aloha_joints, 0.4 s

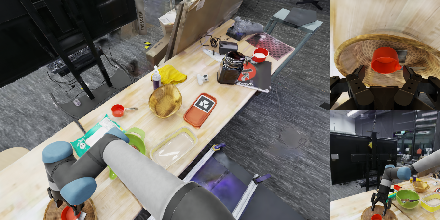R joints -184 -83 117 -111 -59 67, 447 228 75, -15 53 -83, -97 -26 0, 70. Camera 146 2 771, 29 -42 -86, -83 -56 0
[-3.216, -1.447, 2.041, -1.945, -1.028, 1.172, 0.82]

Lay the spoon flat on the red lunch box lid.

[-3.248, -1.509, 1.905, -1.701, -1.098, 1.000, 0.40]
